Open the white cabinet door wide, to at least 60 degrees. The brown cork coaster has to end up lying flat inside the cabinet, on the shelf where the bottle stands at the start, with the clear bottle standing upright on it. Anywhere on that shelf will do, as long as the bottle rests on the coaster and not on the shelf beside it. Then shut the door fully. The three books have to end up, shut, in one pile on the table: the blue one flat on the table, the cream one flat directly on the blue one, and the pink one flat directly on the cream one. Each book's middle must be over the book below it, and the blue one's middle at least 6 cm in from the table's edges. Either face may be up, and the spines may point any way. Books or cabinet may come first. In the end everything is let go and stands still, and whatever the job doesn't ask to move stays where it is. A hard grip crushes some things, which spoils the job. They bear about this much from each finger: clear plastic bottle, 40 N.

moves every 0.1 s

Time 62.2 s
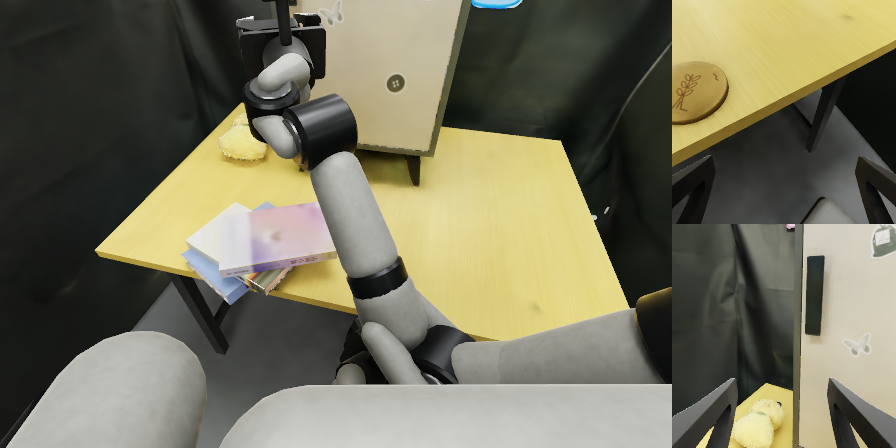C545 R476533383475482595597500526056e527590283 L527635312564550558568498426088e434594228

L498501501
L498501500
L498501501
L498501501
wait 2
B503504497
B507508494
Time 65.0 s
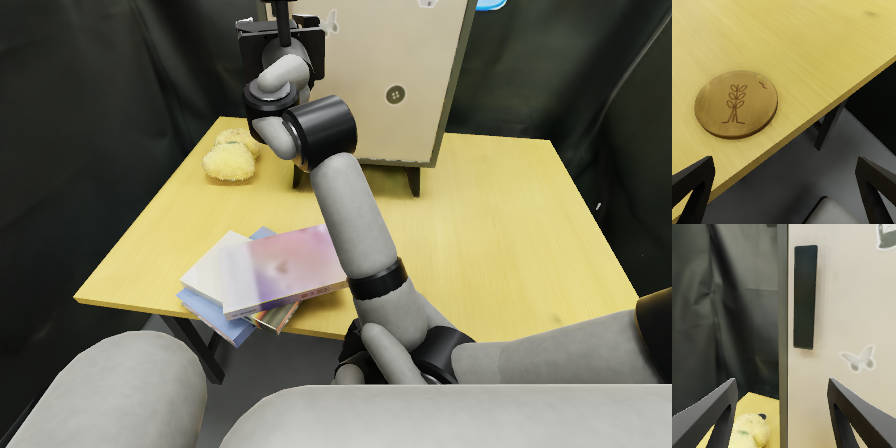C546 R480531381476483596597500524056e528589279 L529634308565550557566499425088e434592227

B514513490
B514513490
B514513490
B514513490
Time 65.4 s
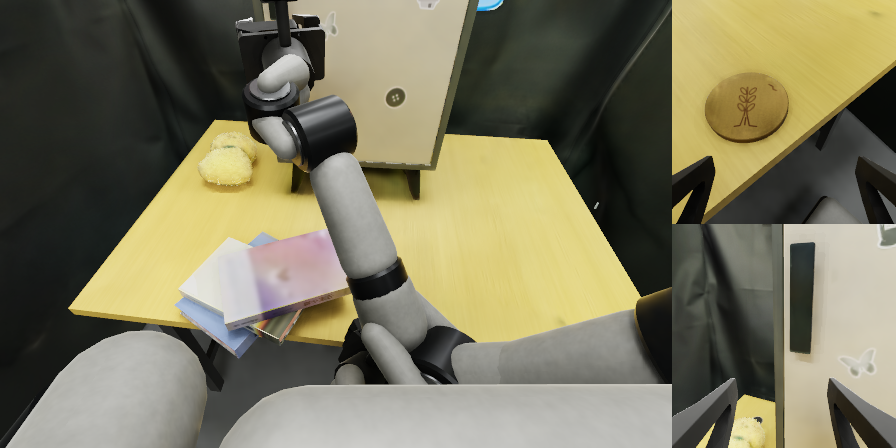C546 R478533385475483595597500525056e528590285 L529635313565550558567499426088e434594231

B514514490
B514514490
B513514490
B513514490
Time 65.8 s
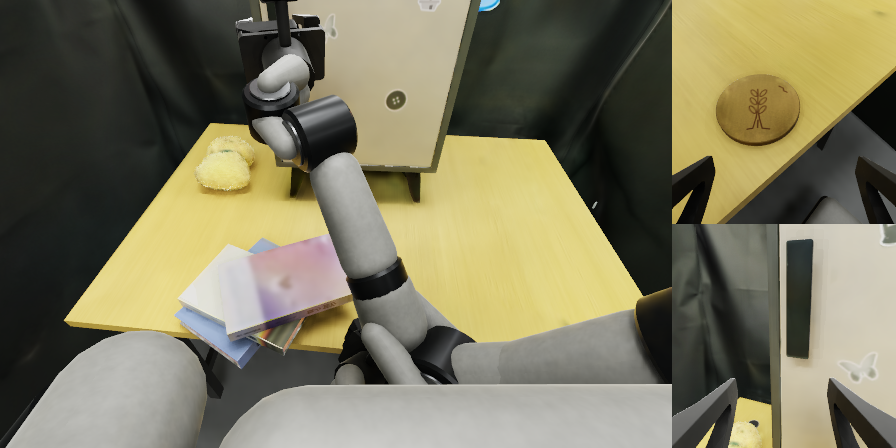C546 R477536384475483595597500525056e527593283 L527638312565550558567499426088e433597229

B513513490
B514513490
B514513490
B514513490
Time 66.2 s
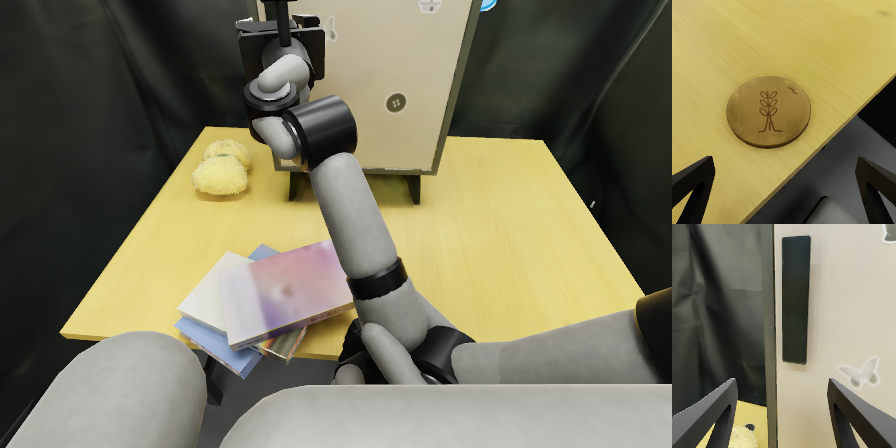C545 R478533382476483595597500524056e527590281 L528636310565550557566499425088e433594228

B514514490
B514514490
B514514490
B510510493
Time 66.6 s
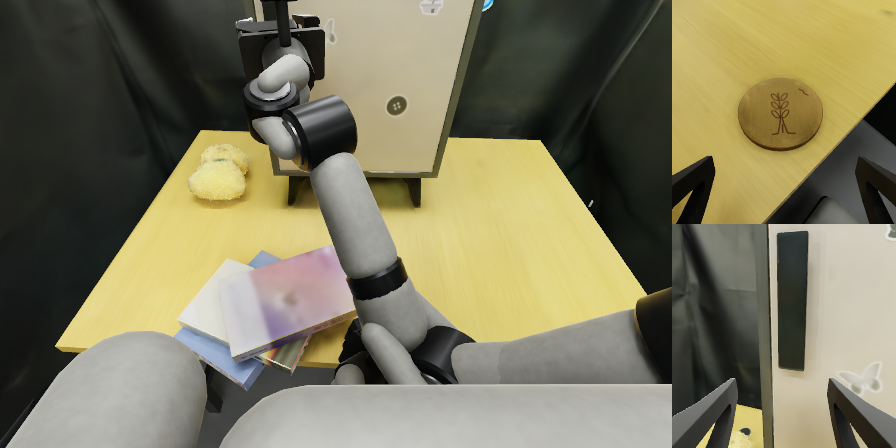C546 R479538383475483595597500526056e530595282 L529640311564550558567499426088e436599228

B507506496
hold
hold
hold
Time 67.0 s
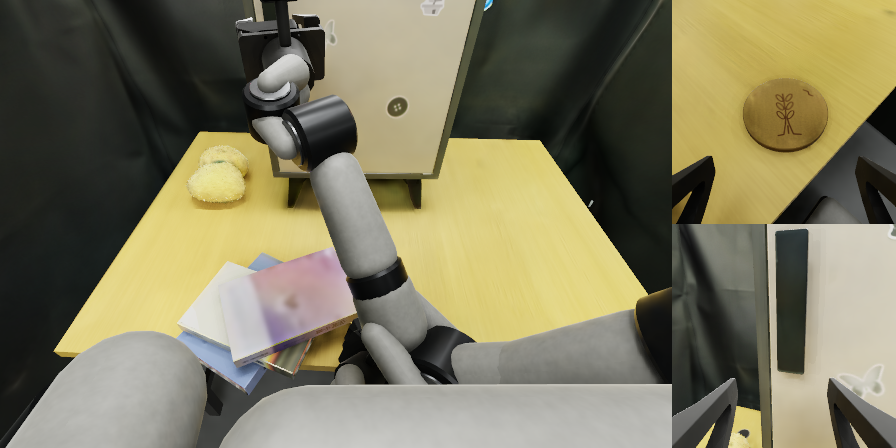C545 R479533384475483595597500526056e530590284 L530635312564550558567499426088e436594229

hold
R500499504 L502503501
R499498509 L503505503
R498496518 L507511506
R498493525e486487507 L512512509
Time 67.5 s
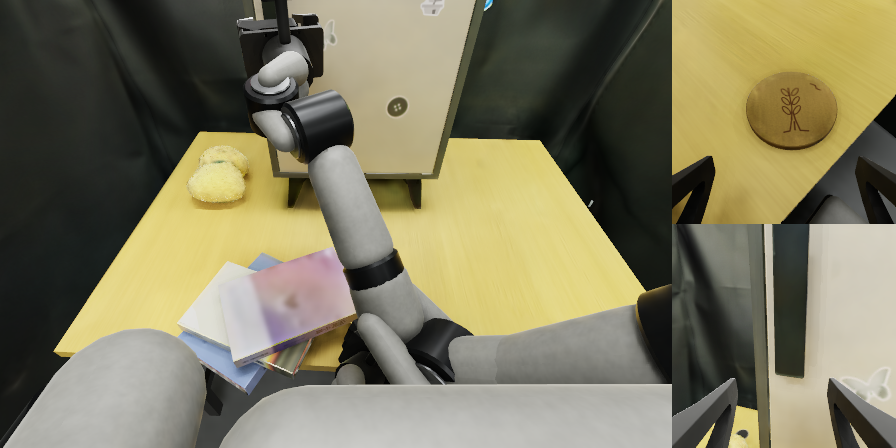C545 R479534388475484595597500526056e529588285 L530639314563551559568500427088e437595230

R496490528501499500500e485483510 L515516509e513510511
R495489529 L517516510e514510512
R496492528 L513515512
R493489524 L513512510
